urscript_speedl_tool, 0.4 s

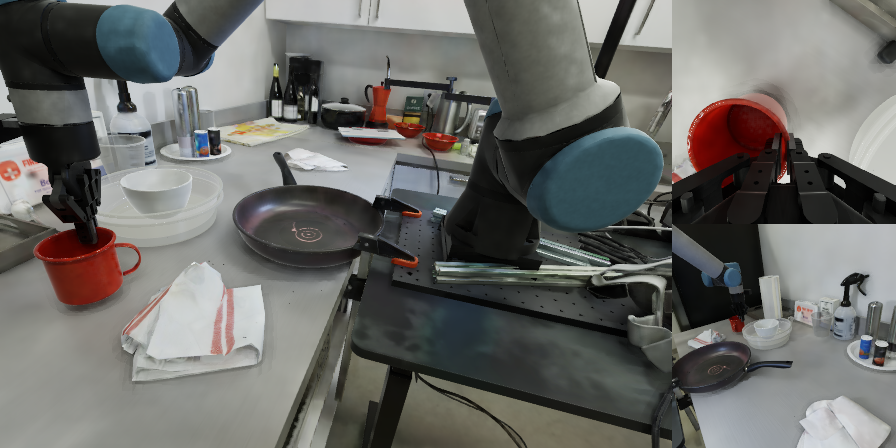R -345 258 423, 1 100 -4, -28 4 96, 5. Camera 351, 4 46 89, 100 -9 0

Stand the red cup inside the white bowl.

speedl(in_tool([-0.082, 0.133, -0.180, -0.04, -0.13, 0.00]), a=5)
rq_move(255)
